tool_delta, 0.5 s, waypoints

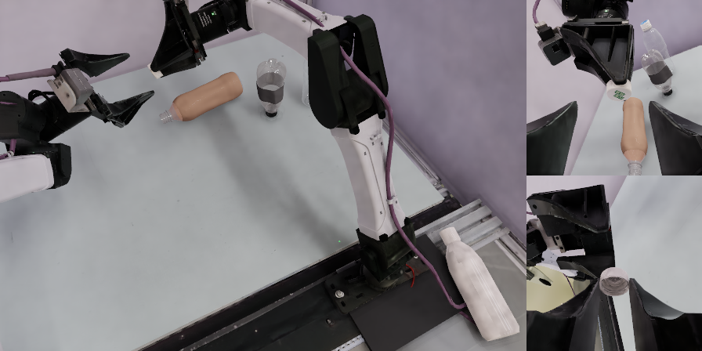R -192 455 556, -91 20 -35, -1 85 52, 28. L -233 452 524, 83 -24 51, 55 52 -65, 73. Camera 700, 0 83 56, 100 0 0

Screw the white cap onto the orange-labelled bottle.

R508487495505500496472 L498499502502500494501
